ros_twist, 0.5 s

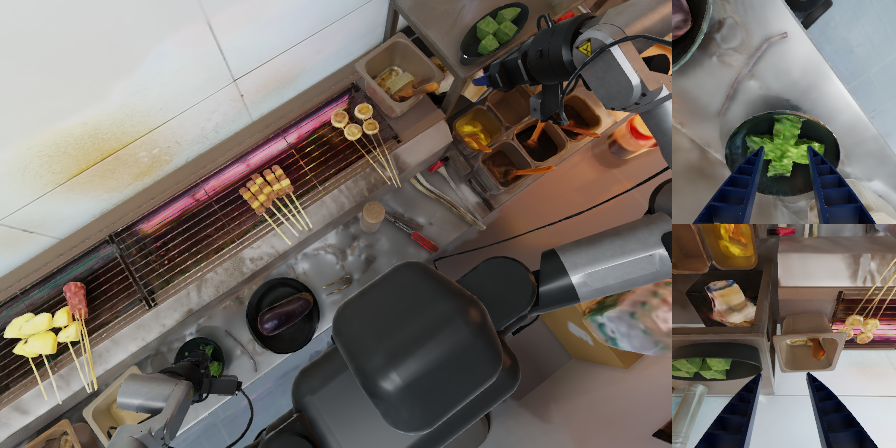R 350 -490 458, 46 -2 -89, 0 100 -2, 45. L 199 397 88, 0 0 -100, -77 64 1, 43. Camera 140 24 1123, 18 -13 -98, -57 -82 0

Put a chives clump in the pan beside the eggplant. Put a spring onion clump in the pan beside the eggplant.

right_twist: {linear: {x: 0.122, y: -0.193, z: -0.023}, angular: {x: 0.03, y: -0.07, z: 0.03}}
right_gripper: {position: 0.045}
left_twist: {linear: {x: -0.001, y: 0.001, z: 0.000}, angular: {x: 0.00, y: 0.00, z: 0.00}}
left_gripper: {position: 0.043}
